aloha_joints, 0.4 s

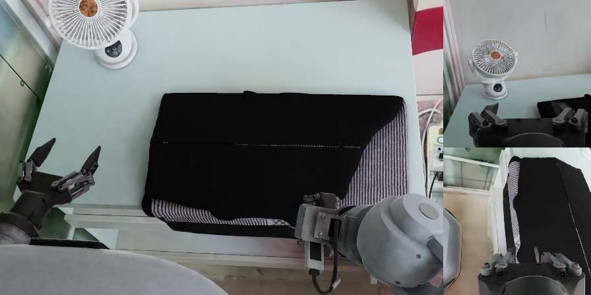R joints -84 32 19 132 -12 -28 -46, 304 -140 106, 38 47 -80, 92 -12 37, 31. L joints 108 -70 -36 -130 -18 8 -1, 389 231 196, 95 -16 -27, -16 -99 1, 90. Camera 15 -195 891, 46 21 -86, 11 -98 -18
[1.884, -1.215, -0.624, -2.269, -0.319, 0.139, -0.023, 1.00, -1.473, 0.566, 0.327, 2.303, -0.204, -0.486, -0.794, 0.34]

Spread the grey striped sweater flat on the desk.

[1.893, -1.212, -0.633, -2.271, -0.325, 0.133, -0.017, 1.00, -1.383, 0.599, 0.245, 2.293, -0.287, -0.497, -0.875, 0.33]
